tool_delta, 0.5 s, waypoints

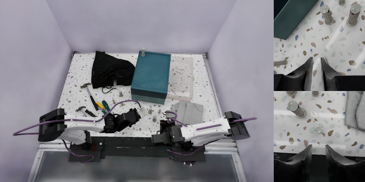R 155 903 265, -4 70 71, 100 0 5, 27. L -23 895 344, 56 57 60, 54 30 -78, 13. Camera 979, -1 87 50, 100 1 0

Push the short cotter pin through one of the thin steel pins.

R500500500500500500501 L453527514518489445499
